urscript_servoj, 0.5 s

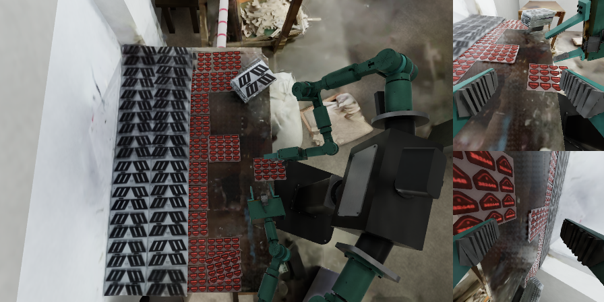R joints -56 89 -14 -99 -26 98 5, 301 -76 88, 79 32 -52, 47 22 86, 80. L joints 64 57 -10 -112 15 37 -56, 302 88 133, 40 -76 -50, -89 -47 0, 80. Camera 408 244 1471, 8 -20 -98, -94 -34 0
servoj([-0.9771, 1.5578, -0.2530, -1.7343, -0.4546, 1.7073, 0.0869]) # right
rq_move(1) # right
servoj([1.1166, 1.0010, -0.1694, -1.9492, 0.2638, 0.6472, -0.9770]) # left
rq_move(0) # left

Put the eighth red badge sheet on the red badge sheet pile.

servoj([-1.1959, 1.6790, -0.3546, -1.6605, -0.6317, 1.8120, 0.1090]) # right
rq_move(0) # right
servoj([1.1156, 1.0051, -0.1649, -1.9498, 0.2604, 0.6519, -0.9753]) # left
